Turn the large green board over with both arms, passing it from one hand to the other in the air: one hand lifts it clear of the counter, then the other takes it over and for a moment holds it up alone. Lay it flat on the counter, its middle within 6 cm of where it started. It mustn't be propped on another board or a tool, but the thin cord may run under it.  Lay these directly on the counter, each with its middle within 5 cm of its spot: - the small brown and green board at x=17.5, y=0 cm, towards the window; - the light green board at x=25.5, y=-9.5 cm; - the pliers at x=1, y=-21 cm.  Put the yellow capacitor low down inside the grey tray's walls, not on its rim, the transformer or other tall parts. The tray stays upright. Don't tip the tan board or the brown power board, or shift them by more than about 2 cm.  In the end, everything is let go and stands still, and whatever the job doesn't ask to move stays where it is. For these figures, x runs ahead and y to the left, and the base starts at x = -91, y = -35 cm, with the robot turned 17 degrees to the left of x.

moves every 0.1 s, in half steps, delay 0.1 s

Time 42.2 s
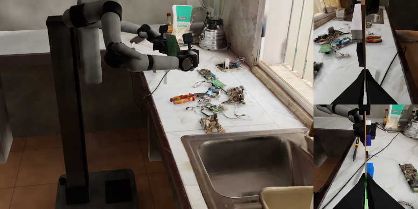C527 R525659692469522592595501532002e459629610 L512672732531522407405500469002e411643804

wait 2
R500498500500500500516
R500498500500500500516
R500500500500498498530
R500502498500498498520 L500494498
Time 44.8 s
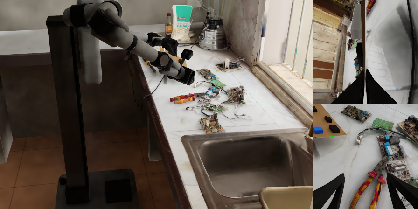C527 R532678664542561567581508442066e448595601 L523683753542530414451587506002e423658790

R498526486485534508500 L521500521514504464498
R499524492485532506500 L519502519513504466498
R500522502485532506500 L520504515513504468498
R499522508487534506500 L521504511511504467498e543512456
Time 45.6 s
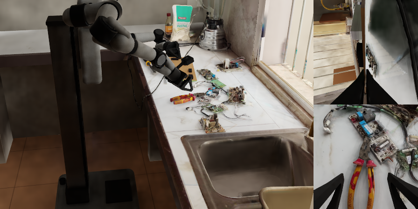C527 R532686659558573536554499416068e449602601 L529689759549526417492596526003e435663779

R499498504 L508510501518496515525
R499498504 L508510487516498517516e496490514
R499498504 L507510491516496517524e484478540
L501520506521496519517
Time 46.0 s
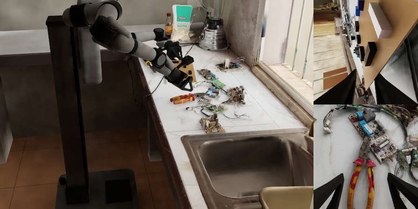C527 R532686659557573536554500416068e449602601 L530691757547540421483592536032e435662780

L502518512524496518518
Re503490507 L502516502524498518511
Re503488507 L501512504526498516506e494464542
R513490496 L500514510530500517500e497460544
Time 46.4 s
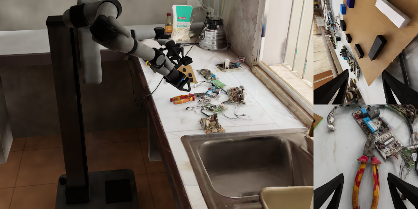C527 R529688661555575537554502416068e449601601 L530695757542557429470582548053e433658786

R515488496497500493500 L492506525523500510500
L491496535510500502500
R496504499 L482500538
L480500537
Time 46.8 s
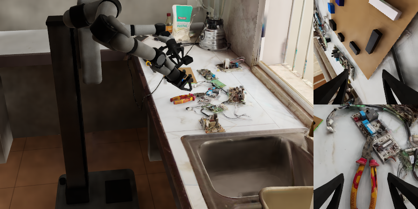C527 R531687661556574537555500416068e449601601 L529695760539566436467575557054e432653792

R504496499 L488498525
L494490515
L494482513
L493484517
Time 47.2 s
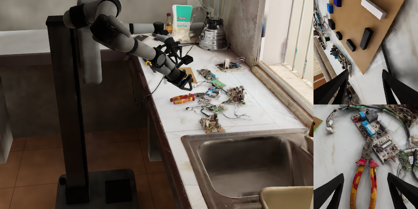C527 R531686661557573537555500416068e449601601 L527694763538565435467576556054e430652794

L495488517
L494490515e491480519
L495490517e491480519
L494490511
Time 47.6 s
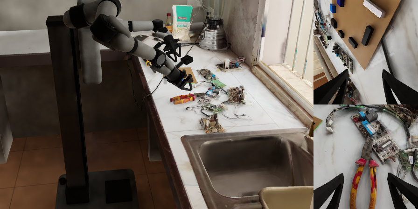C527 R531686660557573537554500416068e449600601 L526692766538566436466575557054e429650796

Re503488507 L497490508
Re503488507 L499494506
R508488503 L501500506
R510486503 L501500504
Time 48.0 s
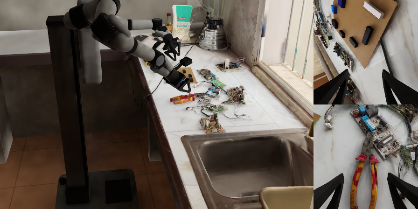C527 R531687660557574536554499416068e450600602 L525690766538566436467575557054e428648798

R492506501 L501500504
R492506501 L501500504
L501500504
R504496501 L501500504
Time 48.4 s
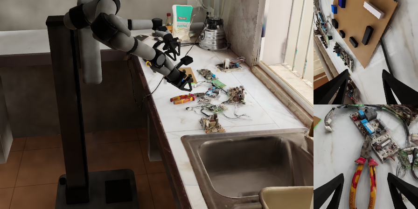C527 R531686660557574536554499416068e450599602 L525690766538566436467575557054e428648798

hold
hold
hold
hold
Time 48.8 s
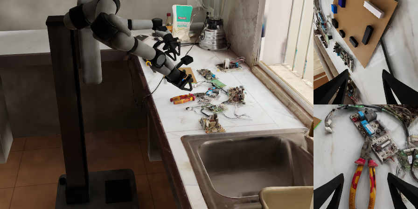C527 R531686660557573536554499416068e450600602 L525690767538566436466575557054e428648798

hold
R505522505
R509540507
R507546509502502502500
R505536507
R508526503
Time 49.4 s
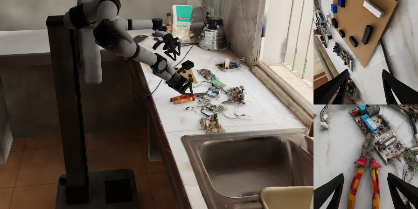C527 R533693661557573537554500416068e452606603 L525690767538566436466575557054e428648798

R506524503
R504520503
R504516503
R504514501
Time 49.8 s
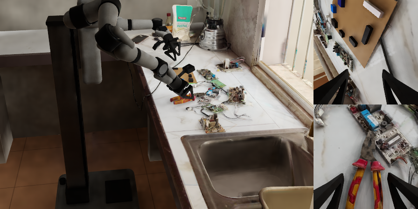C527 R534698662557573537554500416068e453610604 L525690767538567436466575557054e428648798

R504514501
R502512500
R500508498
R501506496
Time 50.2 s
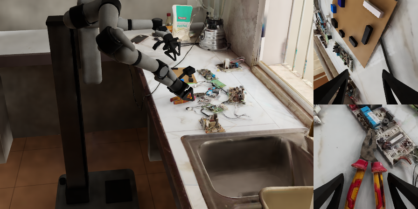C527 R534700663557573537554500416068e454613604 L525690767538567436466575557054e428648798

R503502496500502500462
R500502498500502500462
R500500498500502500476
R500500500500500500481
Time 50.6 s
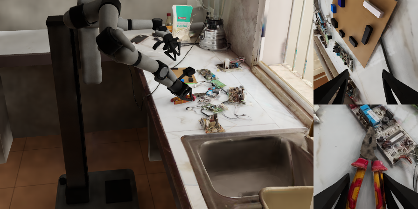C527 R534701663557573537554500416050e453613604 L525690767538567436466575557054e428648798

R500500500500500502481
R500500500500500502481
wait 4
R500468500 L506494499493490509500
R497440504 L510492498485480516500
R501442504 L507490495488486510500
R494460525501486494490 L507494497488486512500
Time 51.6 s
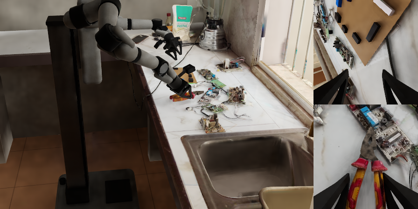C527 R534696662556575536553501415050e453610604 L527689767540566436457575551054e427646799

R477480543500474498490 L509492491481480517500
R468490564500464498490 L511490492481476521500
R465496570500462498490 L511488494481476519500
R465500573502462498490 L509492491481478519500
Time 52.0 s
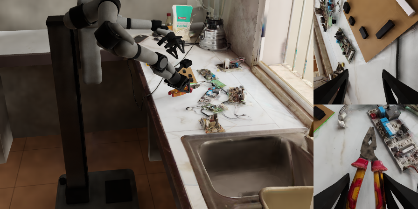C527 R530694670550574545567500426050e453608603 L530687767542564435442574534054e426645800

R465500573502462498490 L507496491481478521500
R476516549502474498490 L508494489481476521500
R488530528502488498490 L510492489481478519500
R494524515 L503498490486488512500
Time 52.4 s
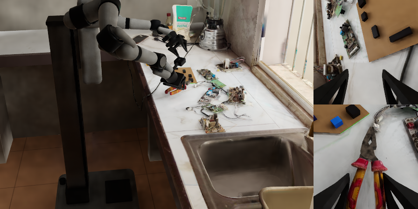C527 R524696681539574555581500442050e454612604 L533685767545562435427567513054e425644801

R497516508 L503496492486486512500
R501508506 L507492491481480517500
R503502507503498496514 L510490489481478521500
R503500505 L511492492481476521500
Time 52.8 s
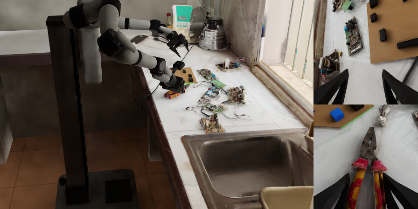C527 R523701682539574555582501442050e455615605 L535684766547560435419559496054e424645801

R502498502500498498517 L512490490479476519500
R500502502500500500507 L509492491479476519500
L511492492481478517496
L514490490481480515500
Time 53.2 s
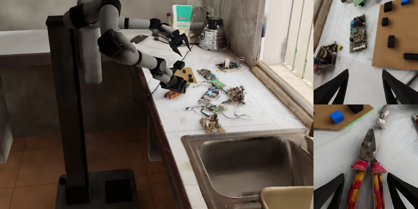C527 R524701682539573556582500443067e455616605 L538683766549559436414544475053e423645801

L511488494486484510500
L513484492486484510500
L515486492484480512500
L515486492485484508500
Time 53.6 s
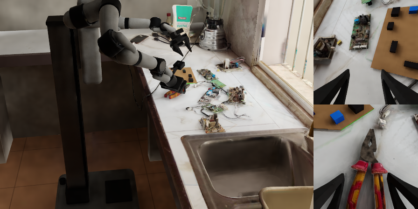C527 R524701682539573556582500443067e455616605 L539683765550560437414532461050e423646801

L509488491491494503500
L507490495
L505490497
L503494496
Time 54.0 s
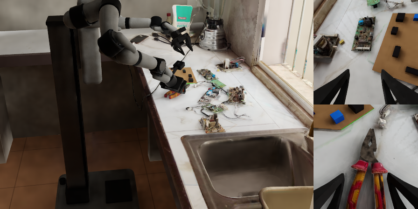C527 R524701682539573556582500443067e455616605 L540682765551559438415528456050e424646800

L501496496
L503496496
L502496498
hold
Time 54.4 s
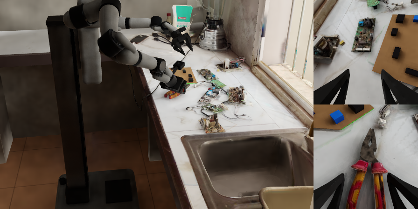C527 R524701682539573556582500443067e455616605 L541682765552558437415527455050e425646800

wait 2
R502468500 L519502493499490504500
R504438501 L539506486497480508500
R508428503 L541504480499482508500
R534452513498506498507 L545504485499480508500
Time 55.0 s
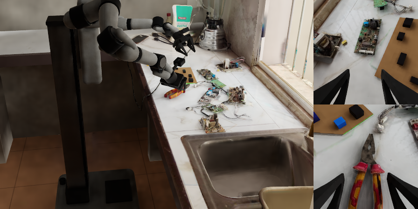C527 R524695682539573556582501443067e455613605 L545682762555559440418523447050e428648798

R558476519498516502507 L548506487500478510500
R558482529502516502500 L541506484499482508500
R563484528500514500507 L541502486499484508500
R566490528500516500507 L542506490500480510500
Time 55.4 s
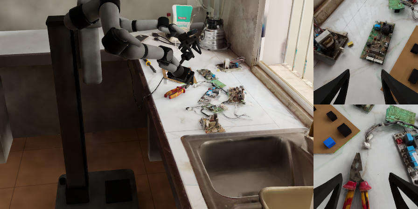C527 R534691685543575551576500435074e459615608 L553684760559562448425517436050e436649793

R570490533502518500500 L543506482501480508500
R541490524502510500500 L528498486499490504500
R541490524500510500506 L528502490499490506495
R557492521498516502506 L533508493500482510495
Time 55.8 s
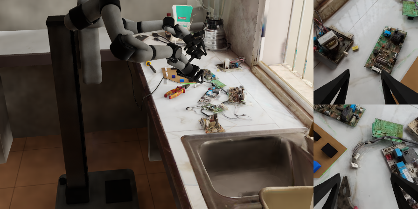C527 R545690689548575546569500428080e466623615 L560685757561565454432512427049e443650787

R572488533502518502500 L541508482499480508500
R544484529502508500500e523530536 L527500482499490504500
R540490526502508500507e521532538 L528502488501490506500
R549500524500514502507 L534508491501484508500
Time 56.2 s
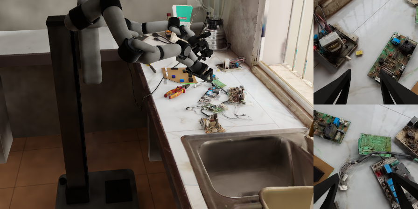C527 R557689693552576540561500421085e472629623 L566687755562568460440507420046e450650781

R550500528500514502500 L537504485499484508500
R541490524500508500500 L529498484499490504500
R538490518 L526500492501490504500
R530498513 L521504495501488506500
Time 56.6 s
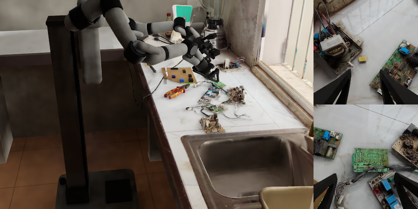C527 R565691696553577535555500416089e477633631 L572688752562571465448503415046e457649775

R524500514e508514526 L519502495501490504500
R520496513e507516523 L521496497500492502500
R514498514 L516498502500492502500
R506508511 L514500504502494502500
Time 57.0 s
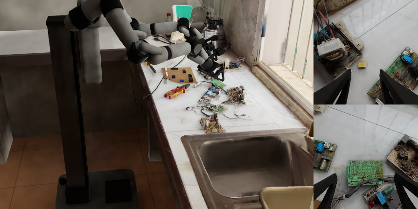C527 R571690698555576534554499416089e479635636 L576689750561572468453501412046e461647770

R511504508 L512500502502494502500
R515498510 L514500504502494502500
R515494510 L512498502502494502500
R509492509e500506510 L508498503
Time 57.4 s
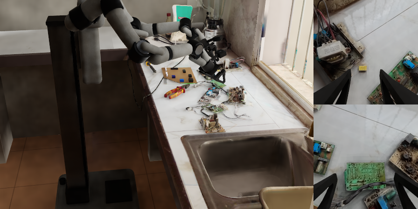C527 R573693699553577534554499416089e480635639 L578690750561574470456500410046e464646768

R505492505e499508504 L505496507
R499496504 L502498510
R497496506 L500500510
R497496508 L501500508
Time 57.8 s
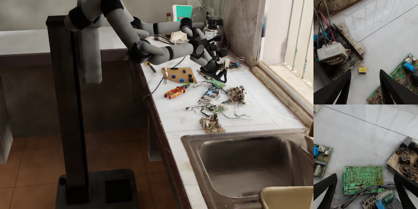C527 R574693698554577534554499416089e480636640 L579690749561574471457500410046e464645767

R497494508 L501500508
R499496506 L501500506
hold
hold
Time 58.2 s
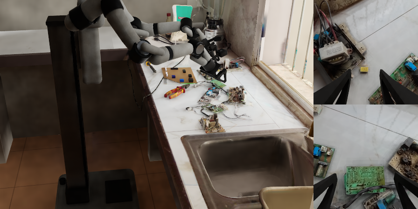C527 R574692699554577534554499416089e480636640 L579690750561574472458500409046e465645767

hold
hold
R504506503495500507500
R507514505490498515500
R510512512487498518500
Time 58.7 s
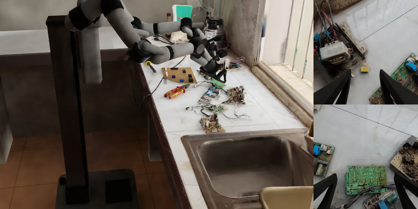C527 R574694700550580533555500416089e482635642 L579690750561574472458501409046e465645767

R512506514487498516500
R508500513493498509500
R505502509
R500512500
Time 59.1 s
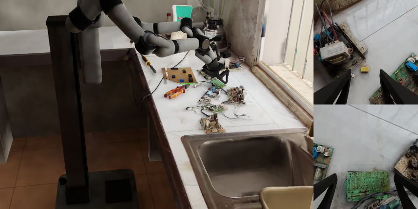C527 R576695702543586528556499417089e486630651 L579690751561574472458501409046e465645767

R501518494
R501518496
R498516500
R498512502
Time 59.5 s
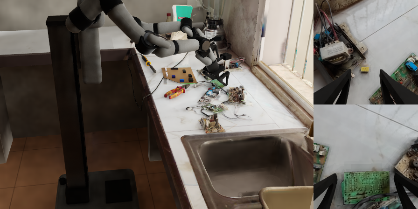C527 R576698701542586527556499417089e487630652 L579690751561574472458501409046e465645767

R500508500
R500506498500500500475
R500504500500500500475
R500502500500500500487
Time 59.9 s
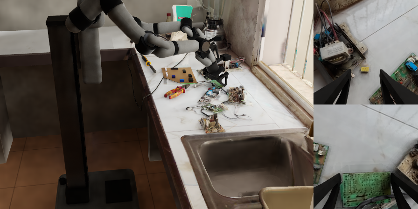C527 R576699701542586527556499417076e486631652 L579690750561574472458501409046e465645767

R500502498500500500490
R498502498500500500490
R498502498500500500490
hold
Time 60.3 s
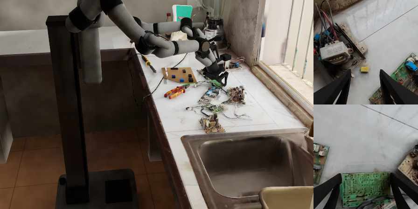C527 R576699702542586528556499417075e487631653 L579690750561574472458501409046e465645767

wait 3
R504498503
R509496507
R518496515
R521494519
R529484525
R534472527
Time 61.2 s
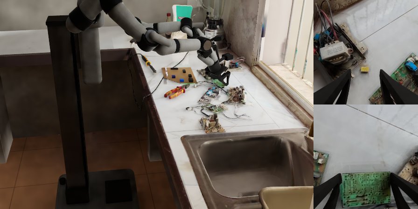C527 R579699704542587527556499417075e489628658 L579690750561574472458501409046e465645767

R534476529
R532480531
R524484530
R518486527
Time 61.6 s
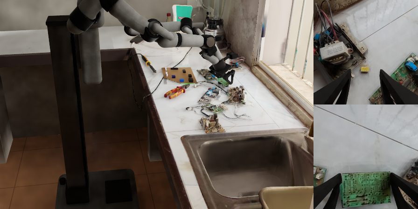C527 R584698706542587526555499417075e491622669 L579690750561574472458501409046e465645767

R511486522
R507492519
R508500515
R506506513
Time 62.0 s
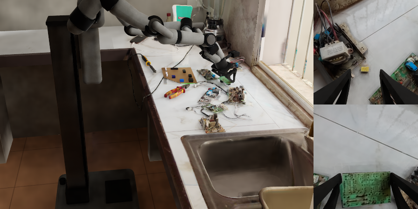C527 R587697708543587526556498417075e492620675 L579690750561574472458501409046e465645767

R499506518
R499498518
R498500512
R499500506502500500515
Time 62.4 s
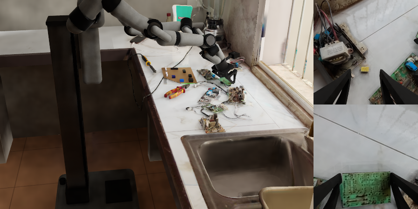C527 R588699709542586527556498417075e491623678 L579690750561574472458501409046e465645767

R499500504502500502515
R499500504502502502511
R503492509
R502488512
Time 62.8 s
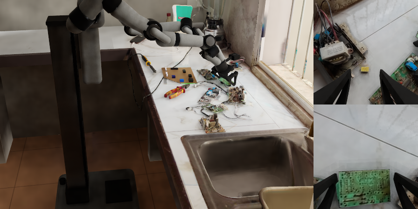C527 R587701709541587527556499417088e491624679 L579690750561574472458501409046e465645767

R503490505
R503496496
R503496494
hold
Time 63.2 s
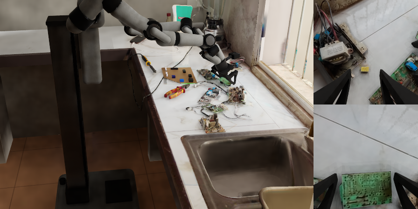C527 R587700710542587527556499417088e491623679 L579690750561574472458501409046e465645767

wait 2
R500480502 L500506498500496500494
R500462502 L500512498500492500494
R504436486 L502516498500490500493
R503430470 L498524500500488502500
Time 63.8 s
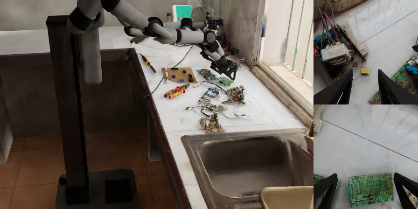C527 R586693713541586530557501418088e492620675 L580691750563574474461501408038e465646765

R505456466 L498516500500492502500
R498460459e496514433 L498514498500494500495
R478466460e491530414 L500514502500492500495
R475474452 L498516500500492502500
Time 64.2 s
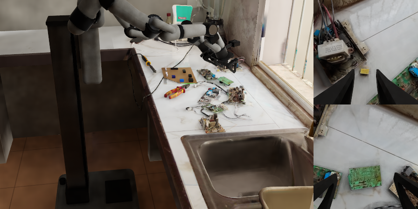C527 R585681710542586530557501418088e492618665 L580693750564574478467500406032e465647763

R482486447 L498512498
R484492461 L500506498500496500500
R486490476 L499506504
R487492482 L500508502500496500500
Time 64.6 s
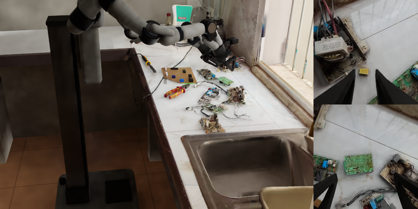C527 R582678702542586528556500417088e490621655 L580695750564574479469500405032e465648761

R489498482 L500508502
R491500482 L500506500
R490498484 L500504502502496500500
R492496485 L500504502
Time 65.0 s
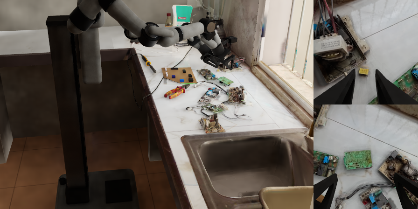C527 R580676700542586528556500417088e489622651 L580696750564574480470500405032e465648760

R492496485 L500504500
R494498487 L498506502
R497500491 L498504502
R499502494
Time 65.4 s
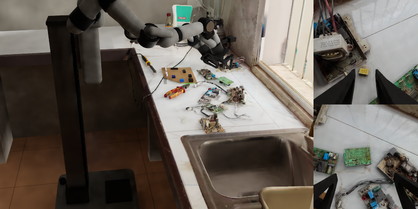C527 R579675699542587528556500417088e489622649 L580696750564574481471500404032e465648760

R501502496
R501502496
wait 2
L502504500
L502512498
L503514496
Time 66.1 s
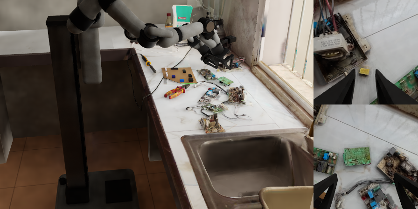C527 R579675698542587528556500417088e489622648 L580698750564574481472500404032e465648759

L503510496498500498500
L504510499
L502510500
L500508498
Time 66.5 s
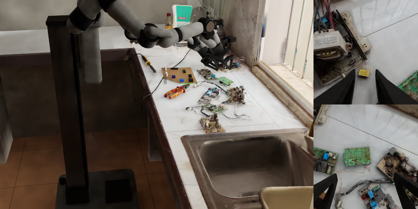C527 R579675698542587528556500417088e489622648 L580700750565574481472500404032e465649759

L502502498
L500504500
L500506500
L500508500
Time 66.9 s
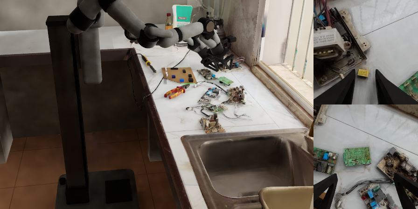C527 R579675698542587528556500417088e489622648 L580701749565574481472500404032e466649758

L500508500
L500500500
hold
hold
